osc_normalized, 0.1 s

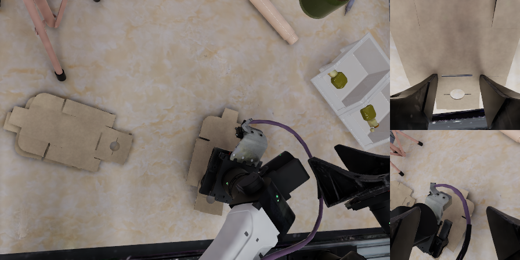R 282 -155 251, 87 37 -33, 22 -88 -43, 91. L 218 -12 41, 20 -2 -98, -29 -96 -4, 59. Camera 302 199 703, 5 -24 -97, -1 -97 24

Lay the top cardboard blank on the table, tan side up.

[0.000, 0.000, 0.000, 0.000, 0.000, 0.000, -1.00, -0.002, 0.004, -0.029, -0.004, -0.011, 0.001, -0.18]
